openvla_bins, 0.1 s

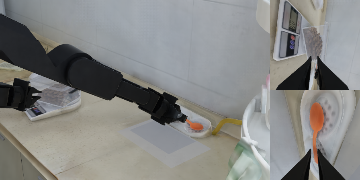R 153 92 1316, 65 35 68, -46 89 -1, 17. L -342 15 1315, 50 0 87, 19 -98 -11, 16. Camera 621, 0 -92 -39

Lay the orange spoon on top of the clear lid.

128 128 128 127 128 128 32 130 130 133 123 126 132 38
